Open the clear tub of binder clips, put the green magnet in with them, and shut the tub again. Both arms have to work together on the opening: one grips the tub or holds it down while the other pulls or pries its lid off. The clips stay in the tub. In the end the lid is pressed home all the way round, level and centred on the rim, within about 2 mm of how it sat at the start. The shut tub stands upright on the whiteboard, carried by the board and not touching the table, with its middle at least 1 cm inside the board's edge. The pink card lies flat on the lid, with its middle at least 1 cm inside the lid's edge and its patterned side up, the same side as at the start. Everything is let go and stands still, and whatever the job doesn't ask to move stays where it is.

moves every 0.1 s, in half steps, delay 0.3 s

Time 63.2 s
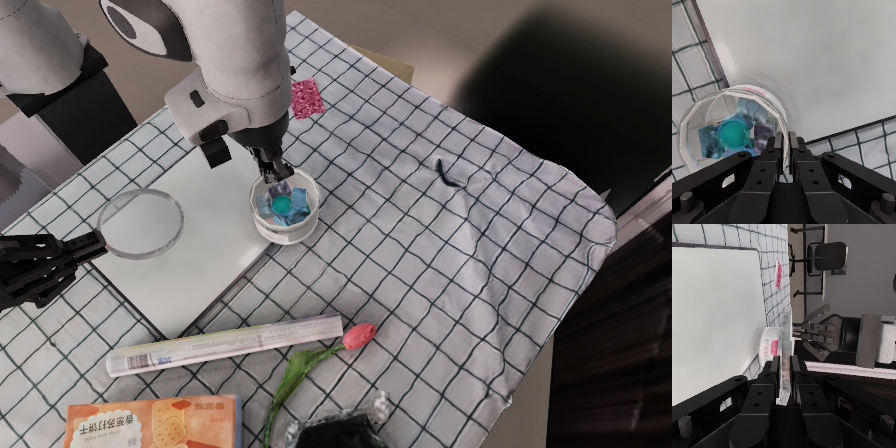C564 R427624308576526559521404516009e324504288 L471636342497600503448496585005e397497384

L458508519495500494495
L473518512495502494495
L481526508495502494495
L487520503496502495495
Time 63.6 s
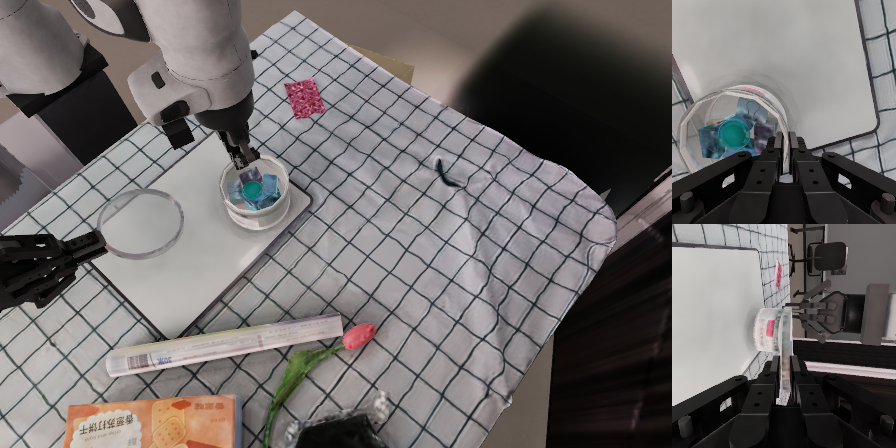C564 R427624308576526559521404516009e324504288 L462637347497600502447497585005e392494388

L490514500496502495495
L493508498495502497521
L495504497495502497521
L493504498495502497520
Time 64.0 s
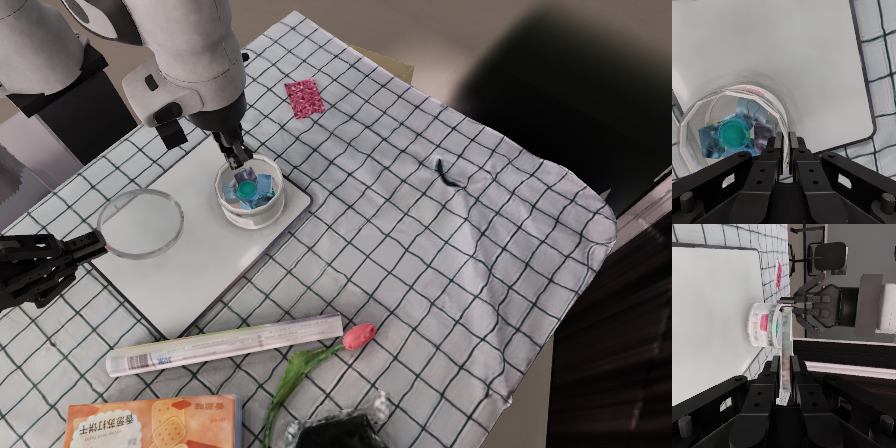C564 R427624308576526559521404516008e324504288 L460640348498600502447497585005e392494388

L493504498495502497511
L490504498
L489504499
L492500499
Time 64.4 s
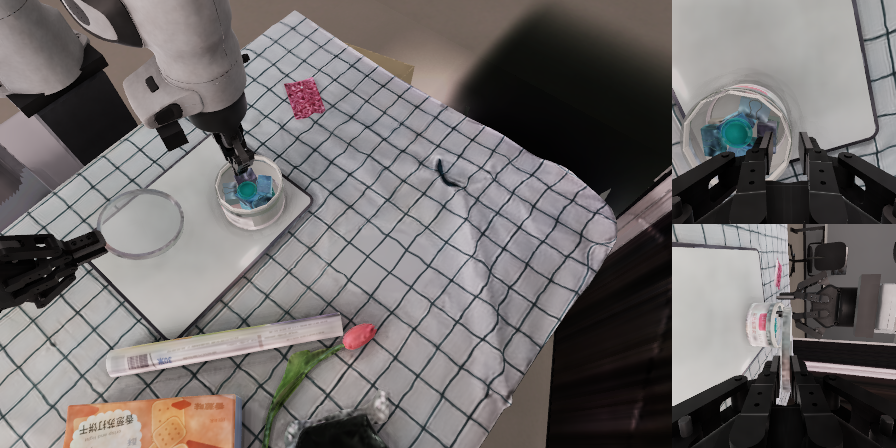C564 R427624308576526559521404516008e324504288 L461640348499600502448498585026e393494388

L497498500
L500496500
L501496502
L501496502
